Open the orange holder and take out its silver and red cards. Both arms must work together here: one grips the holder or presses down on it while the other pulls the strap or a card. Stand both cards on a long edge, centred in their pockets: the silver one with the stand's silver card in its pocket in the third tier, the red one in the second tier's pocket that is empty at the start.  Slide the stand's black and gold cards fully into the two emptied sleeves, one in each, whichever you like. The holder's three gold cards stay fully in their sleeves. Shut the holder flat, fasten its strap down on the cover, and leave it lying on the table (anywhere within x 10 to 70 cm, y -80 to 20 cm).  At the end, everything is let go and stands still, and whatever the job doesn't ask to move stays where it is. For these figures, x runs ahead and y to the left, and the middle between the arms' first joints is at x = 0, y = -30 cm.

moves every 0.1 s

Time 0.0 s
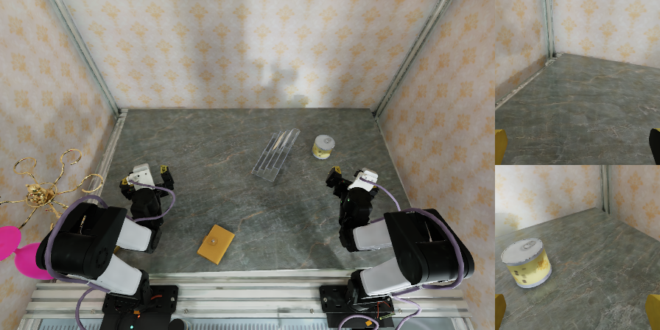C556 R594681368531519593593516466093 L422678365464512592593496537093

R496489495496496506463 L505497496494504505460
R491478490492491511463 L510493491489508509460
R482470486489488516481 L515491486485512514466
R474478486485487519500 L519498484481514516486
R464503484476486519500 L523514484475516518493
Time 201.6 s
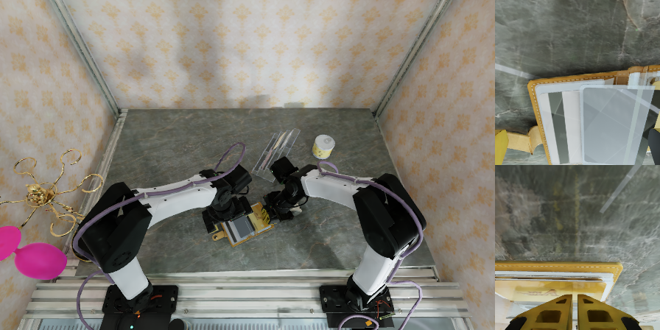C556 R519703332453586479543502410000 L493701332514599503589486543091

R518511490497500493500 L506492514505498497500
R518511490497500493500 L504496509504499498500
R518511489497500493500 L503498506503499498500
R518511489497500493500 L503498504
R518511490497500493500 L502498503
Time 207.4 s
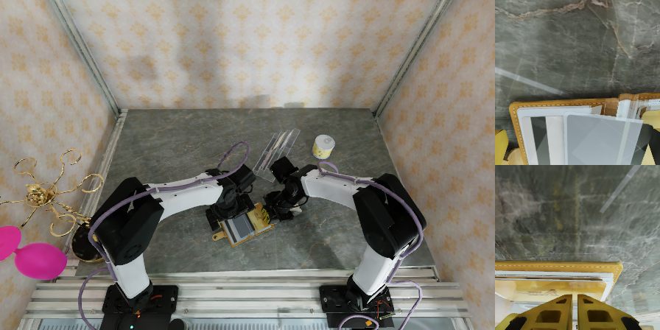C556 R519703332453586479543502410000 L494705336511599506587488548092

R518511490497500493500 L495494495502503496500
R518511490497500493500 L495495495502503496500
R518511489497500493500 L495495495501503497500
R518511489497500493500 L495496495500503498500
R518511489497500493500 L495496495500502498500
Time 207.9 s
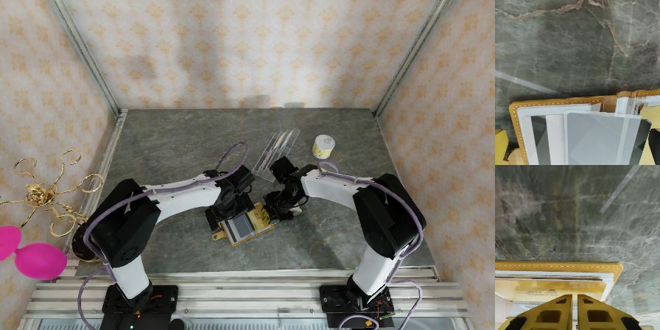C556 R519703332453586479543502410000 L494704336513599507587485547092

R518511489497500493500 L495496495
R518511489497500493500 L495496495
R518511489497500493500 L495497495
R518511489497500493500 L496499495
R518511489497500493500 L496501495
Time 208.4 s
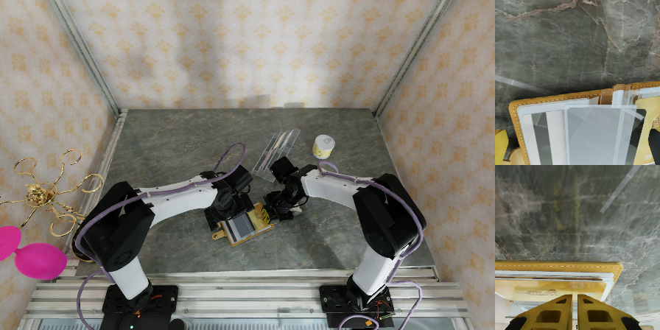C556 R519703332453586479543502410000 L495703336516598510588481544092

R518511489497500493500 L496502495
R518511489497500493500 L492504494497500503500
R518511489497500493500 L490505494497500505500
R518511490497500493500 L489505494497499505500
R518511489497500493500 L489505495498499505500
R518511489497500493500 L490505496498499505500
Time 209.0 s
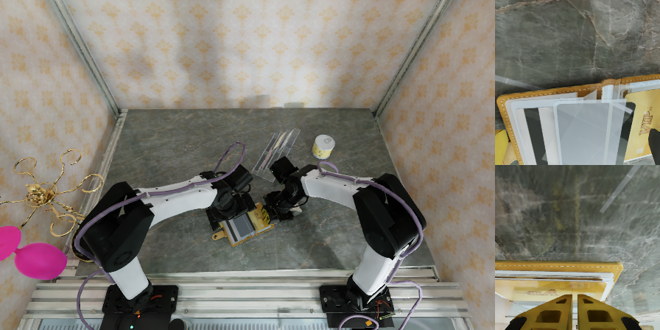C556 R519703332453586479543502410000 L496702335519598509588479544092

R518511489497500493500 L491504496498499504500
R518511489497500493500 L493502498499499503500
R518511489497500493500 L495502499
R518511489497500493500 L496501500
R518511489497500493500 L498501501
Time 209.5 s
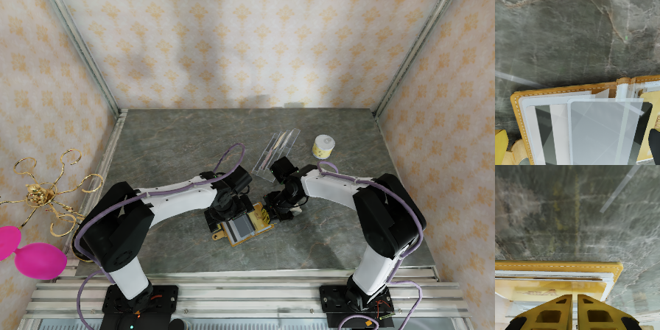C556 R519703332453586479543502410000 L494703334517598507588482544092

R518511490497500493500
R518511489497500493500
R518511489497500493500
R518511489497500493500
R518511489497500493500
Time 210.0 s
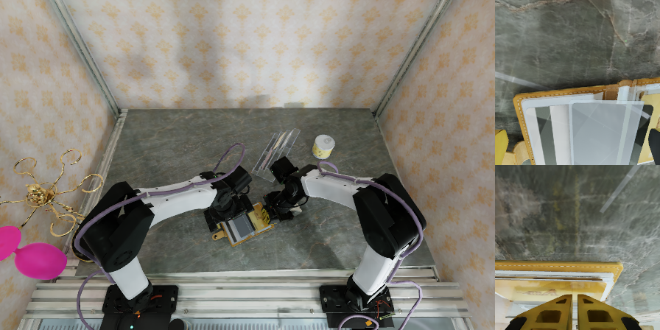C556 R519703332453586479543502410000 L494703334516598508588483544092

R518511489497500493500
R518511489497500493500 L500499500
R518511489497500493500 L500498501
R518511489497500493500 L501498501
R518511490497500493500 L502499501
R518511489497500493500 L503499502
R518511490497500493500 L504499503
R518511489497500493500 L504499503
R518511489497500493500 L504499503
R518511490497500493500 L504499503
R518511489497500493500 L504499503
R518511489497500493500 L504499503
R518511490497500493500 L504499502
R518511489497500493500 L503501501
R518511489497500493500
R518511490497500493500
